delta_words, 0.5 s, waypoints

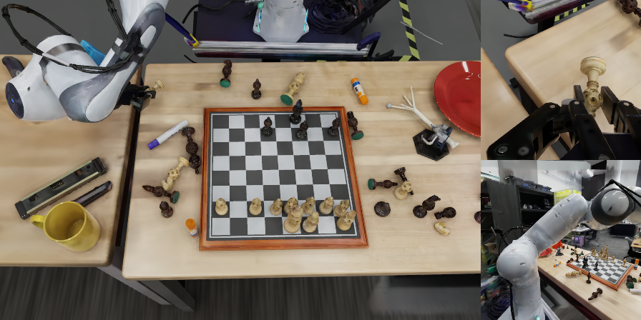R -235 800 599, 55 63 55, 77 -12 -63, 21. Camera 844, 1 89 45, 100 -1 0

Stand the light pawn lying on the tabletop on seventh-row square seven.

R right 72 up 66 near 89 tipnear 28 ccw 18 tipright 18 close 21
